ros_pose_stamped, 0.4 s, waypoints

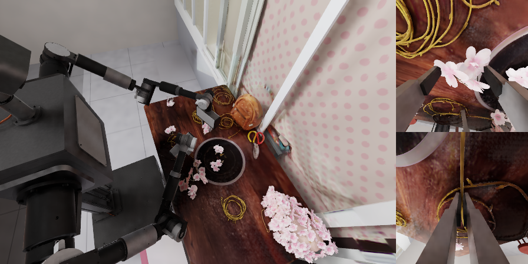R 421 10 26, 13 23 -96, -91 -36 -21, 2. L 605 85 66, 0 -1 -100, 35 -94 1, 57. Camera 315 -433 971, 21 48 -85, 92 -40 0
right_pose: {position: {x: 0.4210, y: 0.0104, z: 0.0258}, orientation: {x: -0.823, y: 0.551, z: 0.013, w: 0.134}}
right_gripper: {position: 0.0021}
left_pose: {position: {x: 0.6048, y: 0.0847, z: 0.0660}, orientation: {x: 0.984, y: 0.177, z: -0.001, w: 0.005}}
left_gripper: {position: 0.0568}

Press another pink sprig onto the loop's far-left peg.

right_gripper: {position: 0.0000}
left_pose: {position: {x: 0.5698, y: 0.0920, z: 0.0633}, orientation: {x: 0.990, y: 0.139, z: -0.003, w: 0.006}}
left_gripper: {position: 0.0453}
